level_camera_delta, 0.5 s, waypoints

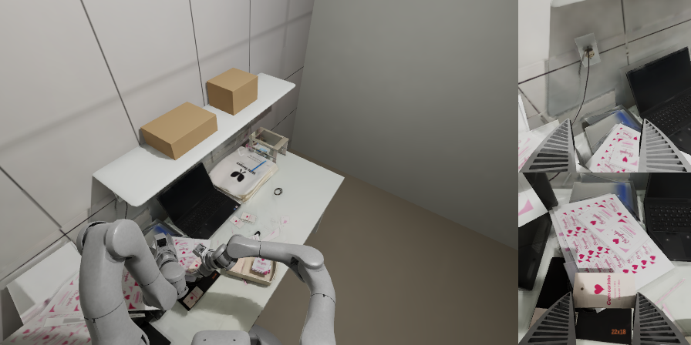R -246 1187 507, -43 86 25, 53 2 85, 86. L -417 983 530, -53 49 69, 84 20 50, 99. Camera 1311, 2 72 70, 100 -3 0

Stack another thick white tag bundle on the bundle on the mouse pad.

R484484382500481496482 L499499500500500500501
